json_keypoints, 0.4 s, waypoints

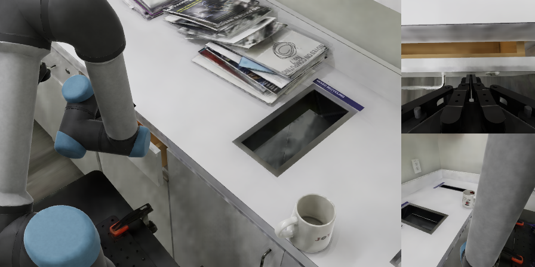R 347 394 -66, 38 2 -92, 6 -100 0, 1. Camera -92 -488 1020, 42 52 -74, 77 -63 0
{"arm": {"points": [301.2, 391.7, 45.3, 346.3, 405.1, -65.6, 347.6, 383.8, -65.6]}}

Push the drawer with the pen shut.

{"arm": {"points": [324.5, 393.6, 43.1, 374.5, 407.2, -65.6, 375.7, 387.2, -65.7]}}
